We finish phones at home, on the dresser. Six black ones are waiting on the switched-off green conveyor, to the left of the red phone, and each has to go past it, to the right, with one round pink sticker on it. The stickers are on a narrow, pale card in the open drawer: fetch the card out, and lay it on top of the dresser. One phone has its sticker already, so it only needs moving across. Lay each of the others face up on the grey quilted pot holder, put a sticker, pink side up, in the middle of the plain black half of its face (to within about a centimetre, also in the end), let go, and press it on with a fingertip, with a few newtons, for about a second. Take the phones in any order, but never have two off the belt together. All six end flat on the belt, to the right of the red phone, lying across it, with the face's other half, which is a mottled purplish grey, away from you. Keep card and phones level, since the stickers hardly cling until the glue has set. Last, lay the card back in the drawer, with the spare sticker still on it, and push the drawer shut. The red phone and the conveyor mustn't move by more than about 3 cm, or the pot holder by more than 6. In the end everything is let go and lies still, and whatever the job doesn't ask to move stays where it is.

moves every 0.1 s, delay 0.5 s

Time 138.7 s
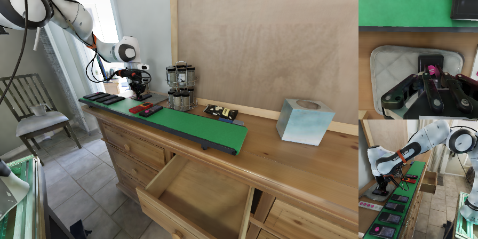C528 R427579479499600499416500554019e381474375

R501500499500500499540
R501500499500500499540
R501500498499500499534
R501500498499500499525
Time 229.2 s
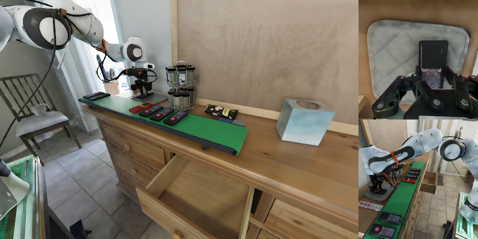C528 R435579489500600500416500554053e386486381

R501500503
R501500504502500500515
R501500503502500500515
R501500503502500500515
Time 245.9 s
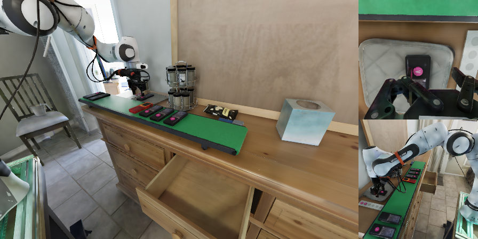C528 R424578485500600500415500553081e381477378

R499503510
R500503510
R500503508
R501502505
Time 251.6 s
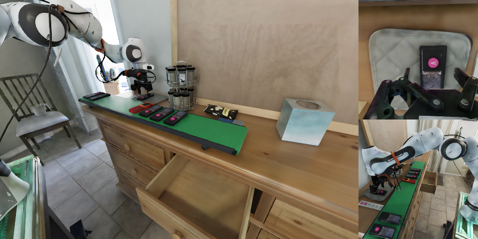C528 R434581486500600498418501557088e385485381

R505496510501497500500
R505493510501497500500
R505491510502497500500
R505490510502497500500
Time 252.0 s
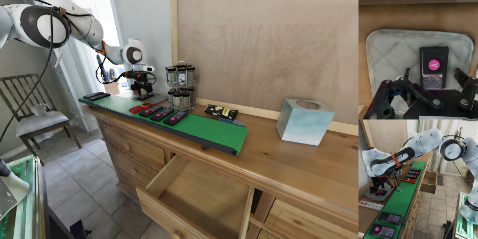C528 R434583486500600499418501557088e386486381

R505490510502497500500
R504491509
R503493507
R501495504
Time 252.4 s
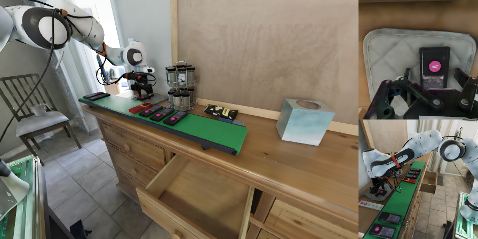C528 R434585486499600498418500557088e386486381

R499498502
R497499500
R496499500
R497499499
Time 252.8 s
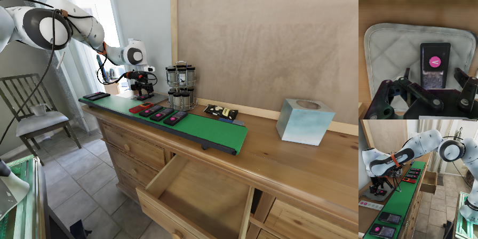C528 R436583488500600500416500554088e386487382

R498499499
hold
hold
hold
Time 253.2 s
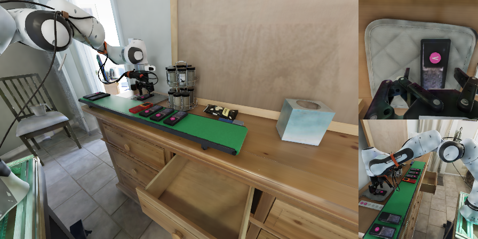C528 R436582489500600500416500554088e386488382

R500500499499500499465
R500500499499500499465
R500500499500500499468
R500499500500500500477
R501499499500501500487
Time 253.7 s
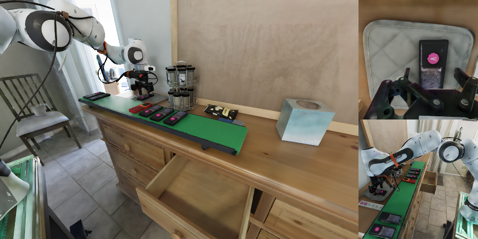C528 R435582489499600500416499554088e386488382

hold
hold
hold
hold
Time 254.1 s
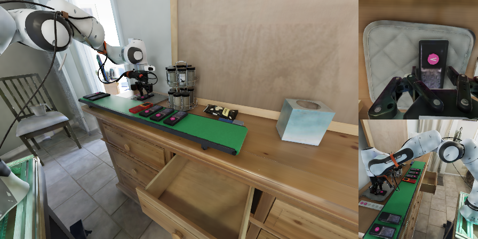C528 R435582489500600500416500554056e386488382

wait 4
R500499500500500500460
R500499500500500500460
R500499500500500500460
hold
hold
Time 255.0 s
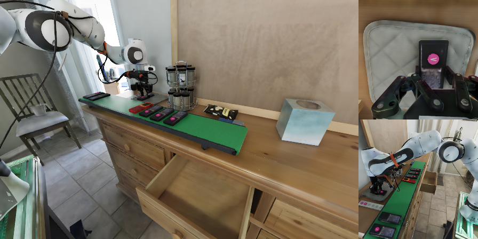C528 R435582489500600500416500554053e386488382

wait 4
R499492500
R499483500
R499468500
R499456500
R498453494
R496455488
R495469475
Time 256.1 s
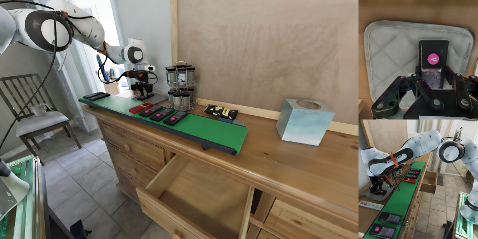C528 R435581489500600500416500554053e386487382

R495483463
R494495452
R493502448
R492504447502497501490
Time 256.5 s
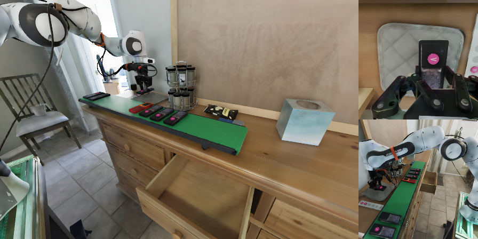C528 R436567488501600499417501555053e385482380

R490504447502497500490
R489503446502497500490
R489501447503497500490
R490501447503496500490
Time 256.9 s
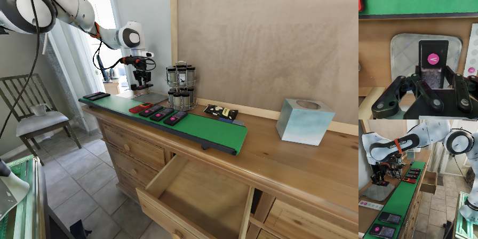C528 R437562478500600498418501557053e383474373

R491501447503496500490
R492501448503496499490
R492501449503497499490
R493501449504497499490
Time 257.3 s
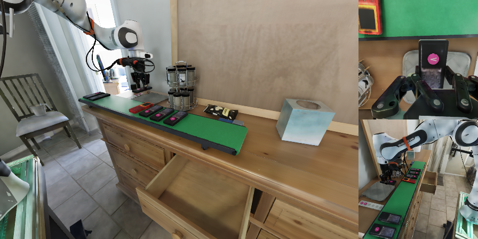C528 R437563464499600497418501557053e380464364

R495500450504497499490
R499500450504497498490
R503499451503497498490
R508500453503497498490
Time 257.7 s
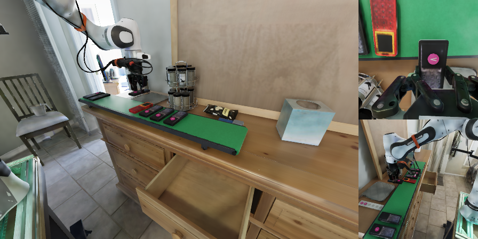C528 R436563449499600497418501557053e376457355

R513500455504497499490
R519500459504496499490
R525500463504496498490
R530500468504497498490
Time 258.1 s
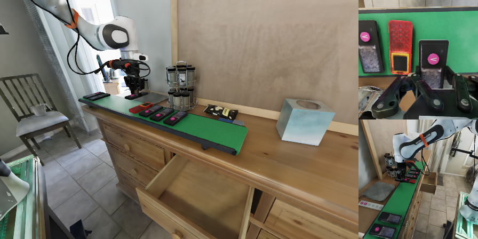C528 R437563434499600497418501557053e372452347

R533501472504497498490
R535501476504497498490
R537501478503496498490
R539502480503496498490
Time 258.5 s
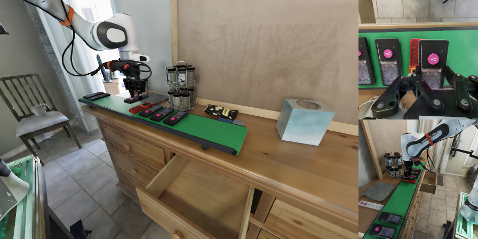C528 R442562421498600497417500556053e370449341

R542502482503496498490
R545502484503497499490
R547503485503497499490
R548504485503497499490
